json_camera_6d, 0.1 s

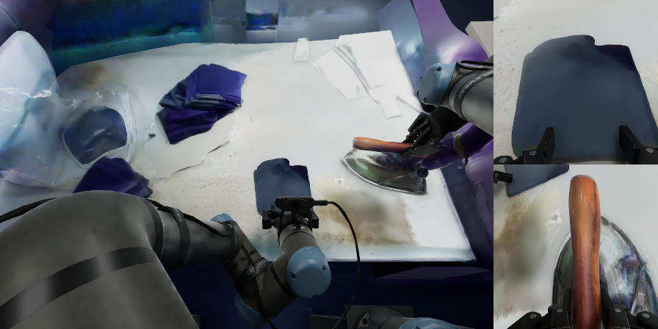R 437 -40 741, -36 58 73, 22 -71 67, 32. L 112 126 763, 2 -23 97, 100 -2 -3, 70. Camera 747, -3 -47 -88
{"right": {"position": [0.437, -0.040, 0.741], "rotation": [-0.906, -0.404, -0.129, 0.222, -0.711, 0.667], "gripper": 0.032}, "left": {"position": [0.112, 0.126, 0.763], "rotation": [-0.026, -0.973, -0.229, 0.999, -0.021, -0.027], "gripper": 0.070}}

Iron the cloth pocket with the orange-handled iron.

{"right": {"position": [0.436, -0.043, 0.735], "rotation": [-0.905, -0.404, -0.129, 0.222, -0.710, 0.668], "gripper": 0.000}, "left": {"position": [0.112, 0.126, 0.763], "rotation": [-0.025, -0.973, -0.228, 0.999, -0.020, -0.025], "gripper": 0.070}}
